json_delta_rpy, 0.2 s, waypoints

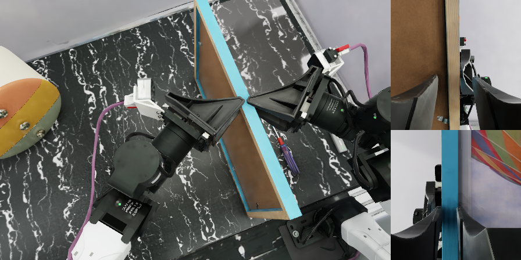R 277 -159 326, 76 65 -4, -1 -5 -100, 20. L 281 -112 330, 52 -85 1, -1 1 100, 44. Camera 142 2 757, 27 -10 -96, -35 -94 0

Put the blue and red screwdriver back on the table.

{"right": {"position": {"x": 1.6, "y": -0.6, "z": -3.0}, "rotation": {"roll": 0.0, "pitch": 1.1, "yaw": -0.7}, "grip": 0.00}, "left": {"position": {"x": -8.7, "y": 50.0, "z": 0.0}, "rotation": {"roll": 1.4, "pitch": 1.0, "yaw": 0.9}, "grip": 0.52}}
